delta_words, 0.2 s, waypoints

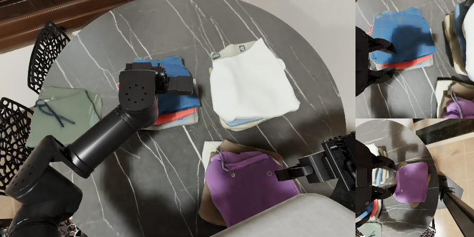R 289 617 128, -12 99 10, -95 -9 -30, 45. L -85 733 369, 1 99 10, 0 10 -99, 46. Camera 844, 0 91 42, 100 0 0

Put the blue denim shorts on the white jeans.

R right 0 open 1 L left 4 down 3 tipleft 1 close 1
